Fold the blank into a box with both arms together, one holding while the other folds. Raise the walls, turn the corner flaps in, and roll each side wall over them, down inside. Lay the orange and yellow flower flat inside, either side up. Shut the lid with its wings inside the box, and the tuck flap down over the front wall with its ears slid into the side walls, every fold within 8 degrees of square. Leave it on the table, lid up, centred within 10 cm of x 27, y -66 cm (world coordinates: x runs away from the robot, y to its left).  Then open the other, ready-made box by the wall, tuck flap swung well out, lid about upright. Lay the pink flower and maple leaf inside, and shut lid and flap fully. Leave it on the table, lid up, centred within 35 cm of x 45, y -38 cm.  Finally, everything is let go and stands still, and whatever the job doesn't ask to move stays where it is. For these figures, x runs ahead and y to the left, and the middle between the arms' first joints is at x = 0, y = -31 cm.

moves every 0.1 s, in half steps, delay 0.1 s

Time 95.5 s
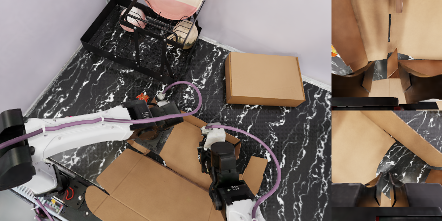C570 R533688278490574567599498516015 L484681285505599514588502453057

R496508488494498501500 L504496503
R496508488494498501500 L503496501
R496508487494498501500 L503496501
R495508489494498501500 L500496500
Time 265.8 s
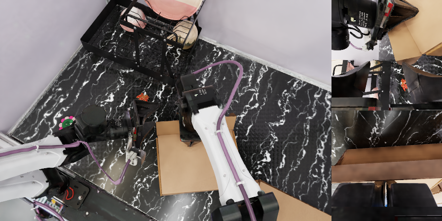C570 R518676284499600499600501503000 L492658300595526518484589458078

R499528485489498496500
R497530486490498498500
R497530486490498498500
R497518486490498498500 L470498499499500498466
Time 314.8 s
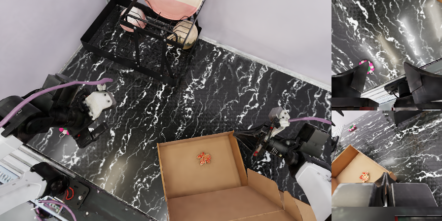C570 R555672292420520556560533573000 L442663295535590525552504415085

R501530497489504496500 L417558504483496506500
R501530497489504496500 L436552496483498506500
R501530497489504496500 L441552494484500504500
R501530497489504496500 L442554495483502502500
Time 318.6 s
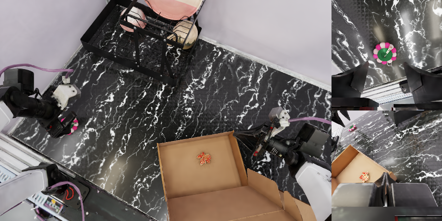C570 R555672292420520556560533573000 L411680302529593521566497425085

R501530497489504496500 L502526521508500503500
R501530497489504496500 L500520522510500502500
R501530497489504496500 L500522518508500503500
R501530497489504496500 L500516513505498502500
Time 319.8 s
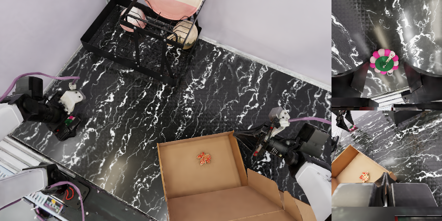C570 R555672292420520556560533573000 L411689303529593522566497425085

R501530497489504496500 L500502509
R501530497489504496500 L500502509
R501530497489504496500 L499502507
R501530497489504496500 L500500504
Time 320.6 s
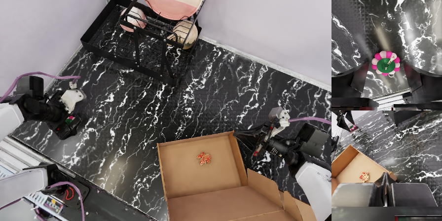C570 R555672292420520556560533573000 L412689304529593523566499425085

R501530497489504496500 L497500499501498502460
R501530497489504496500 L497500499501498502469
R501530497489504496500 L498498501500500500485
R501530497489504496500 L498498501500500500485
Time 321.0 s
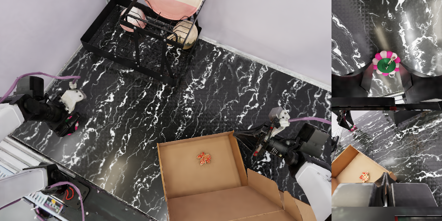C570 R555672292420520556560533573000 L411689304528593523566499425060

R501530497489504496500 L500498500500500500485
R501530497489504496500
R501530497489504496500
R501530497489504496500
R501530497489504496500
R501530497489504496500
R501530497489504496500
R501530497489504496500
R501530497489504496500
R501530497489504496500 L507462496
R501530497489504496500 L515426495500502500490
R501530497489504496500 L541416488502506499490
R501530497489504496500 L563422487504510498490
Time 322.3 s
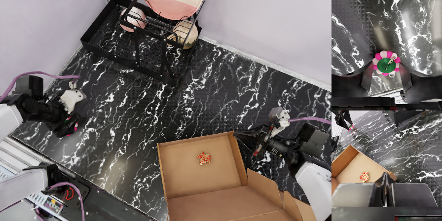C570 R555672292420520556560533573000 L413684304528593523565499424060

R501530497489504496500 L577448471497510499490
R501530497489504496500 L558470469493504499490
R501530497489504496500 L555466477496500500490
R501530497489504496500 L559460484499500498490
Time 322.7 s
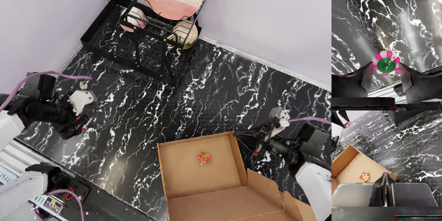C570 R555672292420520556560533573000 L424677299530593521558499419060

R501530497489504496500 L573450486502502499490
R501530497489504496500 L561458492
R501530497489504496500 L558458491502498499490
R501530497489504496500 L559460488502498499490
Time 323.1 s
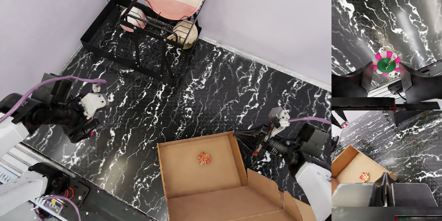C570 R555672292420520556560533573000 L434672296532593518553499415060

R501530497489504496500 L573452486502502499490
R501530497489504496500 L563458491
R501530497489504496500 L561460492502498499490
R501530497489504496500 L563462491502498499490
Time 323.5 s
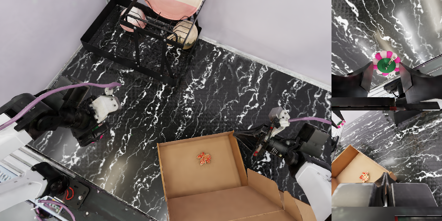C570 R555672292420520556560533573000 L444667292533593517549499413060

R501530497489504496500 L576458487502502499490
R501530497489504496500 L565462492
R501530497489504496500 L566472494502500499490
R501530497489504496500 L572482491502500499490
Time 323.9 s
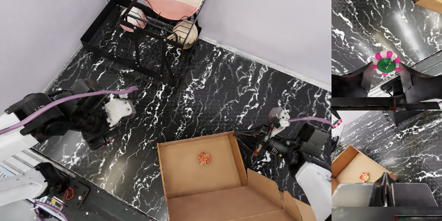C570 R555672292420520556560533573000 L454662288534593515544499410060

R501530497489504496500 L581484487502504499490
R501530497489504496500 L593486485503506496490
R501530497489504496500 L597486489505504493490
R501530497489504496500 L599486493507504492490
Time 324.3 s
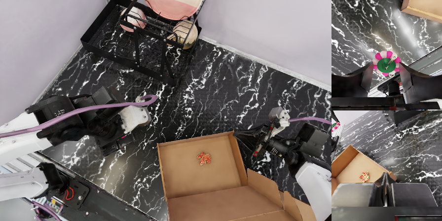C570 R555672292420520556560533573000 L464661284532594511539498408060

R501530497489504496500 L604488493506504490490
R501530497489504496500 L606488494506504490490
R501530497489504496500 L605488495508504489490
R501530497489504496500 L607490491508506489490
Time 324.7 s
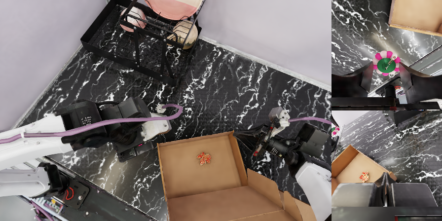C570 R555672292420520556560533573000 L476662280532594510534498406060

R501530497489504496500 L608490488506508490490
R501530497489504496500 L606488489506506490490
R501530497489504496500 L611490489505508488490
R501530497489504496500 L610490488505508488490
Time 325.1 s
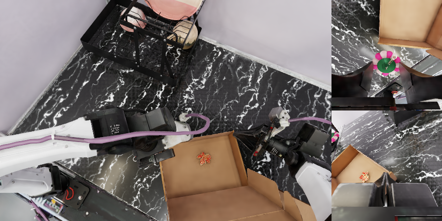C570 R555672292420520556560533573000 L489662276533594508528499404060

R501530497489504496500 L606490488505508488490
R501530497489504496500 L608492484506508490490
R501530497489504496500 L607492482504508491490
R501530497489504496500 L604492484504508491490
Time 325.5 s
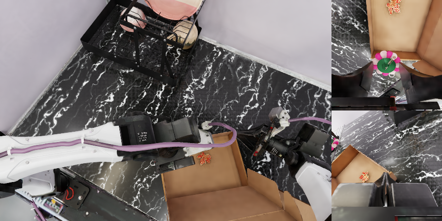C570 R555672292420520556560533573000 L503662272535593507522499403060

R501530497489504496500 L576524491504506494490
R501530497489504496500 L545556500
R501530497489504496500 L526560507
R501530497489504496500 L524576508
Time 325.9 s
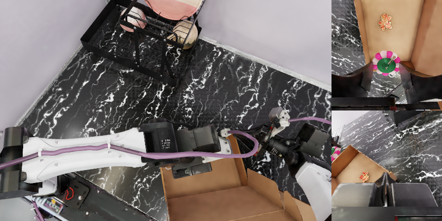C570 R555672292420520556560533573000 L512665270536593506518499402060

R501530497489504496500 L527580509504498494490
R501530497489504496500 L528580511504498494490
R501530497489504496500 L528572511504498494490
R501530497489504496500 L530558510504498491490
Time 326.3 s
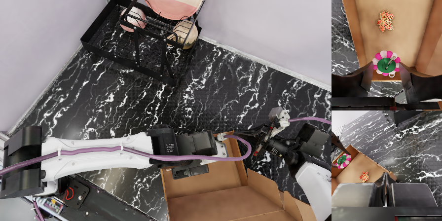C570 R555672292420520556560533573000 L513677270535594505518499402060

R501530497489504496500 L527546509504498491490
R501530497489504496500 L522540509503498492490
R501530497489504496500 L521530507504498494490
R501530497489504496500 L517530507504498496490
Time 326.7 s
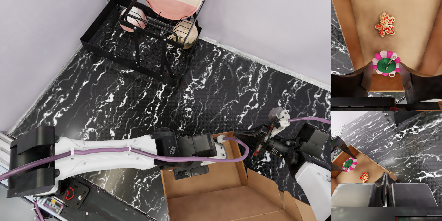C570 R555672292420520556560533573000 L514682270537593506519499402060

R501530497489504496500 L514530506
R501530497489504496500 L510534506
R501530497489504496500 L510536506
R501530497489504496500 L509534504
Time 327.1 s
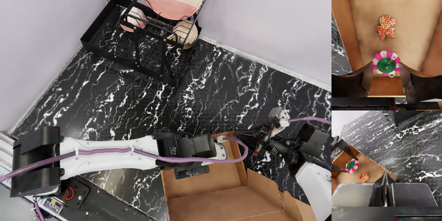C570 R555672292420520556560533573000 L515684270537593506519499402060

R501530497489504496500 L512526505
R501530497489504496500 L512520505
R501530497489504496500 L511516504
R501530497489504496500 L509516504
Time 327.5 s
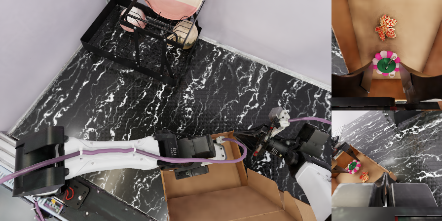C570 R555672292420520556560533573000 L515686270537593506519499402060

R501530497489504496500 L507516505
R501530497489504496500 L506516504
R501530497489504496500 L504510503
R501530497489504496500 L503504501
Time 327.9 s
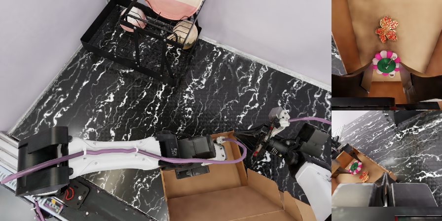C570 R555672292420520556560533573000 L516688271538592507519500402060

R501530497489504496500
R501530497489504496500
R501530497489504496500 L500498500499500498517
R501530497489504496500 L499498498498500501517
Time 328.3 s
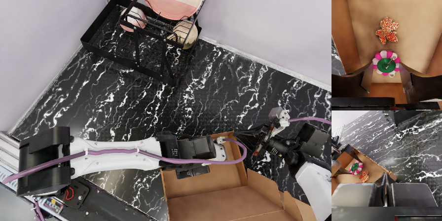C570 R555672292420520556560533573000 L516688271538592508520500402061

R501530497489504496500 L499498498498500501515
R501530497489504496500
R501530497489504496500
R501530497489504496500
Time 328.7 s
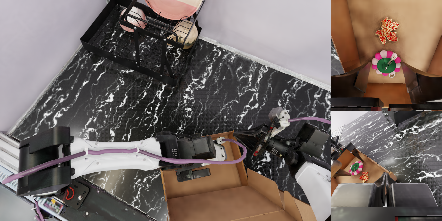C570 R555672292420520556560533573000 L516688271538592508520500402075

R501530497489504496500
R501530497489504496500
R501530497489504496500
R501530497489504496500 L503496501
R501530497489504496500 L503496501
R501530497489504496500 L504494503
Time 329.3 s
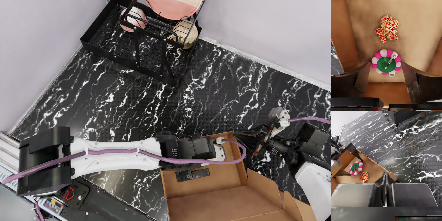C570 R555672292420520556560533573000 L515689271537593508520500402075

R501530497489504496500 L505494502
R501530497489504496500 L505494502
R501530497489504496500 L505496502
R501530497489504496500 L504498503
R501530497489504496500
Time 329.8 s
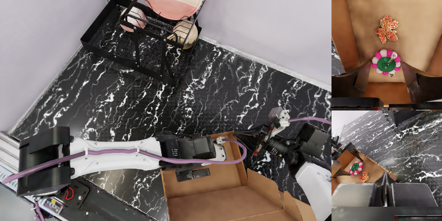C570 R555672292420520556560533573000 L516688271537592508520500402075

R501530497489504496500
R501530497489504496500 L499464498
R501530497489504496500 L497428499
R501530497489504496500 L495396498
R501530497489504496500 L487374497
R501530497489504496500 L479362495
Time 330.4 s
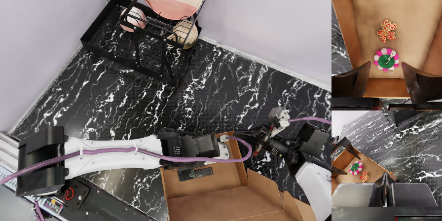C570 R555672292420520556560533573000 L517679271538592508520500402075

R501530497489504496500 L472364494
R501530497489504496500 L470406495
R501530497489504496500 L469450496
R501530497489504496500 L469486496499500507500
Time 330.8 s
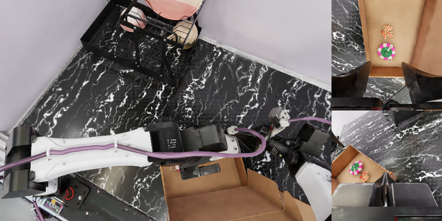C570 R555672292420520556560533573000 L517662271540591508520500402075

R501530497489504496500 L475496495
R501530497489504496500 L483492497
R501530497489504496500 L487492497
R501530497489504496500 L491492500
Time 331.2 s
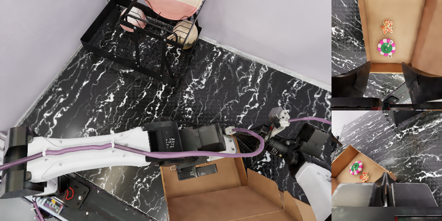C570 R555672292420520556560533573000 L515662271538592508520500402075

R501530497489504496500 L493498499
R501530497489504496500 L496506500
R501530497489504496500 L497510499
R501530497489504496500 L500508500
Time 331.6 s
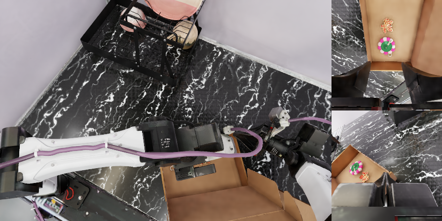C570 R555672292420520556560533573000 L514661271538592508520500402075

R501530497489504496500 L503506501
R501530497489504496500 L503506501
R501530497489504496500 L503504501
R501530497489504496500 L503504501
R501530497489504496500 L503504501
R501530497489504496500 L503504501
R501530497489504496500 L503504501
R501530497489504496500 L503504501
R501530497489504496500 L503504501
R501530497489504496500 L503504501
R501530497489504496500
R501530497489504496500
R501530497489504496500
R501530497489504496500
R501530497489504496500 L477492485501502488460
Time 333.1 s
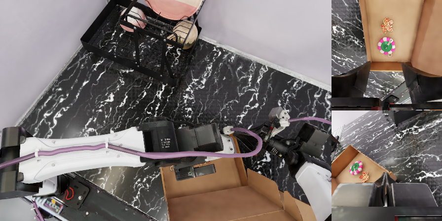C570 R555672292420520556560533573000 L514661271539592508520500402075

R501530497489504496500 L455480469504502476460
R501530497489504496500 L443466462506500468460
R501530497489504496500 L452428457510500453462
R501530497489504496500 L467410461511498441467
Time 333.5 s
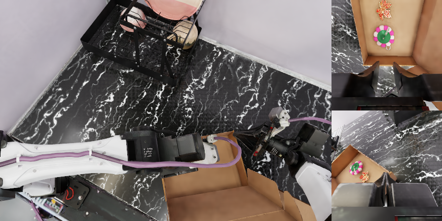C570 R555672292420520556560533573000 L504664266541591507518500402025

R501530497489504496500 L468428467510496448484
R501530497489504496500 L459440467509494451500
R501530497489504496500 L458442465509494451500
R501530497489504496500 L457448468508494453500
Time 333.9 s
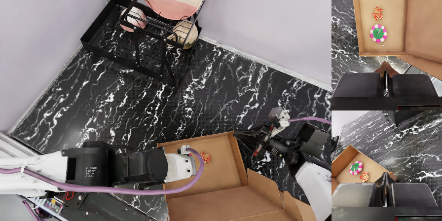C570 R555672292420520556560533573000 L496656259560579510516500401000

R501530497489504496500 L455440469509494451500
R501530497489504496500 L456436470508492449500
R501530497489504496500 L457444472506490454500
R501530497489504496500 L454444470509490455500
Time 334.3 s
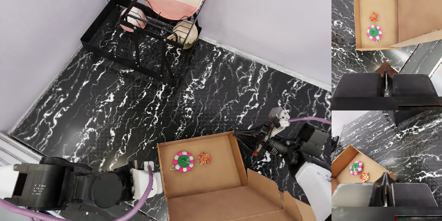C570 R555672292420520556560533573000 L486651251576565511514501401000

R501530497489504496500 L452444470509488455500
R501530497489504496500 L460456478508488462500
R501530497489504496500 L486466480516492474500
R501530497489504496500 L514474479527494487500
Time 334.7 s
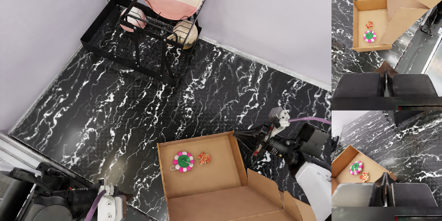C570 R555672292420520556560533573000 L477643242588546510510502400000

R501530497489504496500 L533484468536500496500
R501530497489504496500 L538482456542506499500
R501530497489504496500 L543462456542508495500
R501530497489504496500 L545442455541510488500
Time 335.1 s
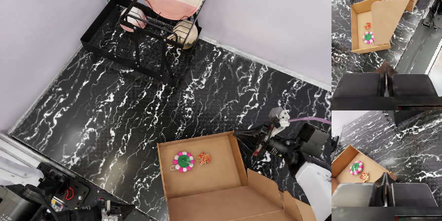C570 R555672292420520556560533573000 L480649236585551514504520402000

R501530497489504496500 L546436453538510486500
R501530497489504496500 L543442452541512488500
R501530497489504496500 L542450454540512491500
R501530497489504496500 L538452459536510491500
